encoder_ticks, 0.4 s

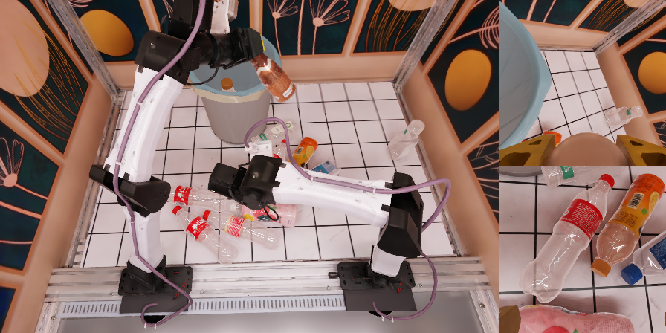R joints 70 105 94 -74 41 65, 231 -12 194, 63 -18 -75, -4 -98 21, 82. L joints -27 117 148 -61 20 -33, 435 18 427, 57 -66 -48, -34 -72 60, 35. Camera -107 26 855, 49 1 -87, -2 -100 -2
2848,3243,3114,1207,2510,2786,82,1742,3375,3732,1355,2271,1671,35

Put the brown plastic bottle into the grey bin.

2732,3363,3190,1220,2267,2942,82,1795,3424,3777,1496,2170,1978,24
